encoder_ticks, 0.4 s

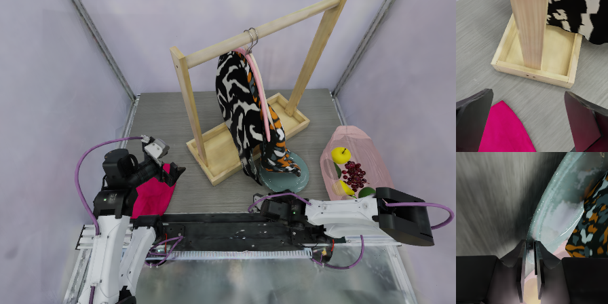R joints 74 67 17 -25 43 -22, 157 -210 27, 71 0 -71, 71 2 71, 10. L joints 2 32 40 -34 38 22, 213 216 234, 72 -60 -35, -66 -74 -8, 86. Camera -113 16 852, 50 2 -87, -1 -100 -2
2887,2810,2238,1763,2538,1793,10,2066,2416,2507,1658,2485,2296,86

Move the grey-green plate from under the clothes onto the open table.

3009,2835,2293,1602,2559,1967,0,2066,2416,2507,1658,2485,2296,86
